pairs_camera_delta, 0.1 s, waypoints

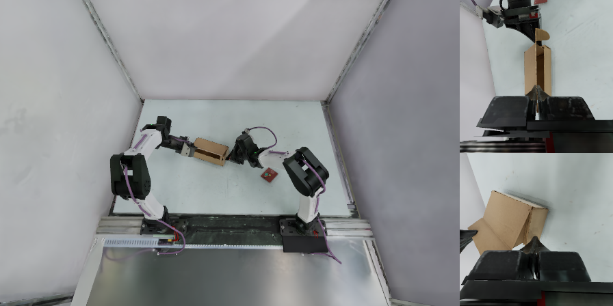R -9 25 1063, -52 -9 85, 76 40 51, 0. L -163 -24 997, 82 23 52, -29 96 4, 2. Camera 985, -1 -50 -87

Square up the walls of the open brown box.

R: position x=-2 y=-5 z=-4 rotation rx=+1.1 ry=-0.8 rz=+0.0 | L: position x=+5 y=-9 z=-4 rotation rx=+0.3 ry=+0.3 rz=+0.7 grip=-1
